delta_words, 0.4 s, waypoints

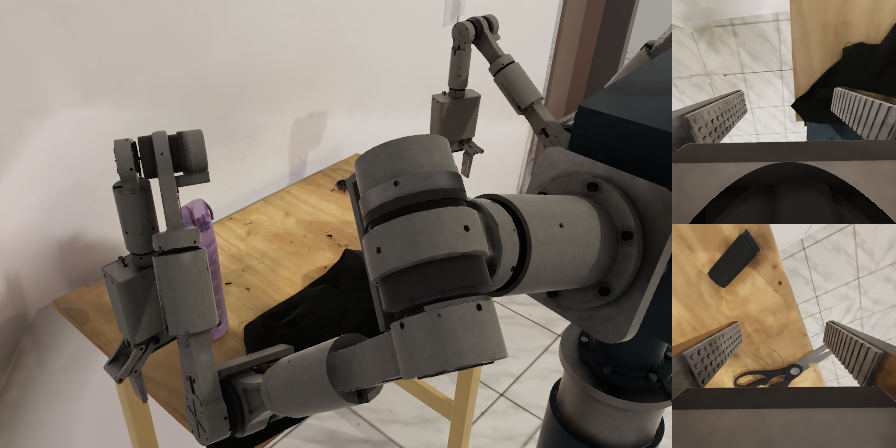R 246 702 1251, 0 100 -1, 92 1 39, 81. L -218 640 603, 1 100 -1, 72 0 70, 81. Camera 750, 0 55 84, 100 0 0

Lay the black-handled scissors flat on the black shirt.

R right 15 up 4 near 25 tipaway 1 cw 21 L tipaway 0
